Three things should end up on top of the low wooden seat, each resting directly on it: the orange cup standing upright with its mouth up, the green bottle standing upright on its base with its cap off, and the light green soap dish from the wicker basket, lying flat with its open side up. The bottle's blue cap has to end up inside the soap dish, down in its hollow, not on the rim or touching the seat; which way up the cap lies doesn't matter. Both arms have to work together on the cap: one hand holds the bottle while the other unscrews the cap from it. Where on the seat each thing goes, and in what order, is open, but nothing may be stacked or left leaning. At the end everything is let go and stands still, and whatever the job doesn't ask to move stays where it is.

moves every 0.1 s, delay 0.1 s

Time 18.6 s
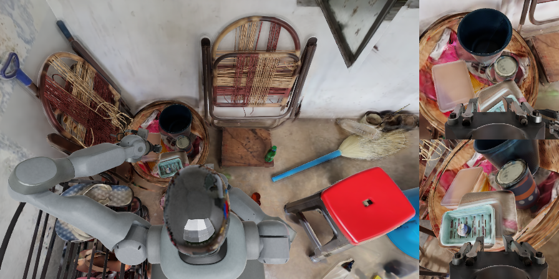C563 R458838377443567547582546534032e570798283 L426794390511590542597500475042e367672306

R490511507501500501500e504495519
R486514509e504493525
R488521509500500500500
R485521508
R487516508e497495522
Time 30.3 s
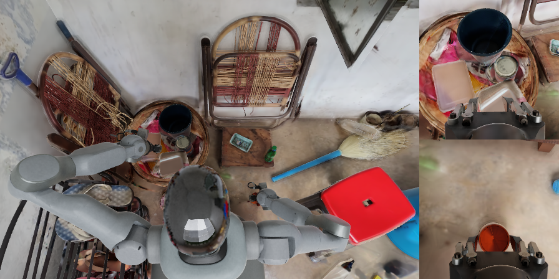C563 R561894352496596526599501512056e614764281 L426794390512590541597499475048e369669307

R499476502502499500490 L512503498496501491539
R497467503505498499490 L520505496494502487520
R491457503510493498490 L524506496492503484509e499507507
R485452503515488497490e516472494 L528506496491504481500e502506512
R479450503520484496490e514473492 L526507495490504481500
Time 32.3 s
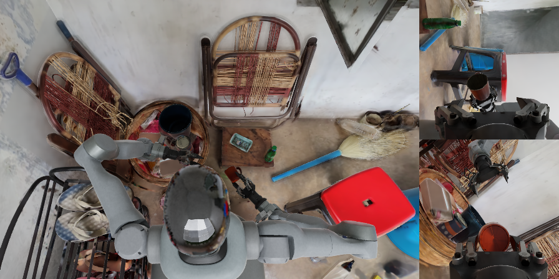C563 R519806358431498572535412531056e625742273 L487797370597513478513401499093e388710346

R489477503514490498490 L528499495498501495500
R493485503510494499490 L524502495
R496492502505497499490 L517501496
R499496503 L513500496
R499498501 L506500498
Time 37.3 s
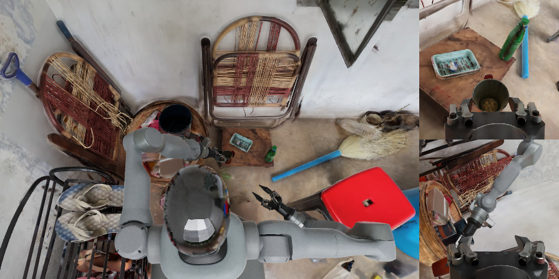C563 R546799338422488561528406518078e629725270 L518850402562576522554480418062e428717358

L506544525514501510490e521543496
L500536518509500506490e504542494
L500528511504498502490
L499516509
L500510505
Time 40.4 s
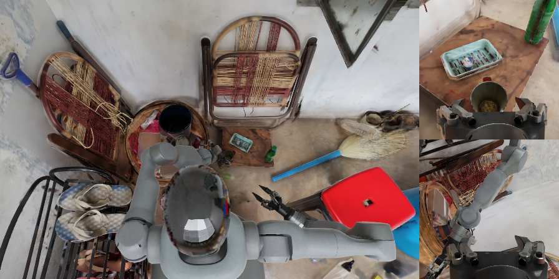C563 R546799338422488561528406518078e629725270 L522872413553577536554503416089e436740355

L489480494e476485503
L487472489
L484461484
L481454480
L482454481
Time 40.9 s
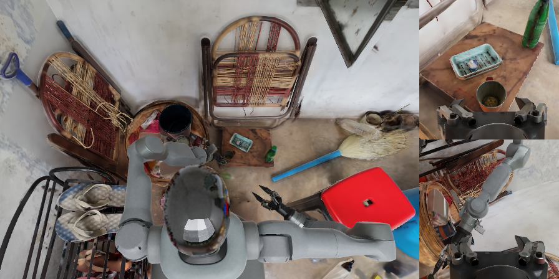C563 R546799338422488561528406518078e629725270 L514858409552577537555504416089e425729357

L485458480
L490471483e473479494
L493480489e478489494
L498490494
L500495499
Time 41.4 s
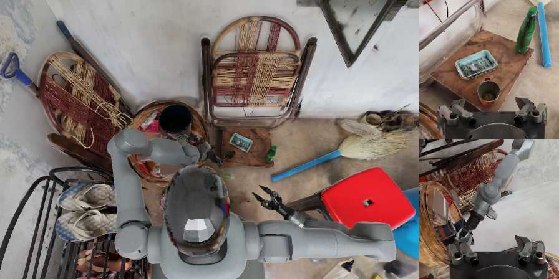C563 R546799338422488561528406518078e629725270 L508843403552577536554503416089e412716356

hold
hold
hold
hold
hold
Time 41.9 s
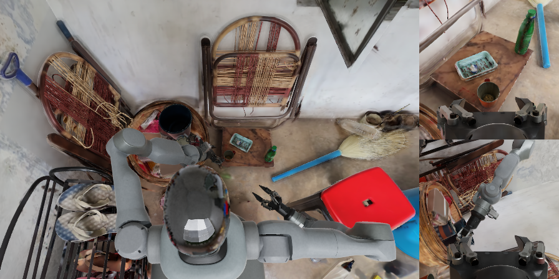C563 R546799338422488561528406518078e629725270 L508842403552577536554503416089e411715356

hold
hold
hold
hold
hold
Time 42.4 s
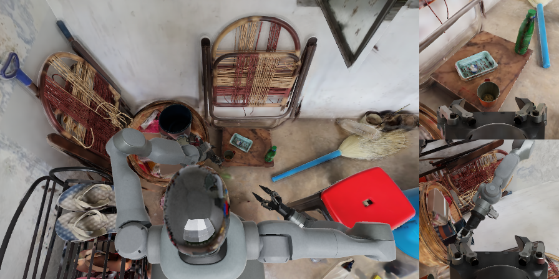C563 R546799338422488561528406518078e629725270 L508842403552577536554503416089e411715356

hold
hold
hold
hold
hold
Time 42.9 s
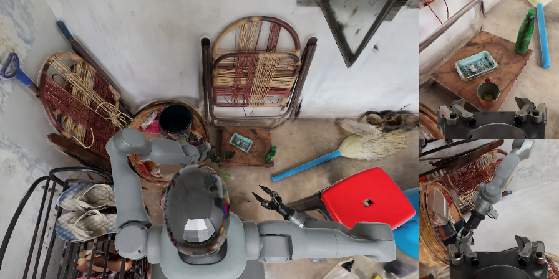C563 R546799338422488561528406518078e629725270 L508842403552577536554503416089e411715356

done
